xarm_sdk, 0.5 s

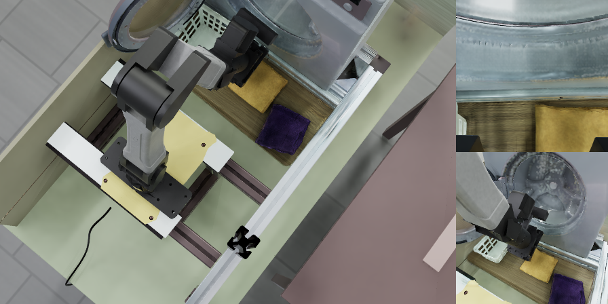R 325 8 25, 55 -2 -84, -4 -100 0, 34. Camera -15 -230 1259, 14 11 -98, 62 -78 0
arm.set_servo_cartesian([324.6, 8.0, 24.8, -179.9, -33.2, -2.2])
arm.set_gripper_position(388)

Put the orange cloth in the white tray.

arm.set_servo_cartesian([327.2, 7.2, 7.1, -180.3, -32.8, -2.2])
arm.set_gripper_position(0)
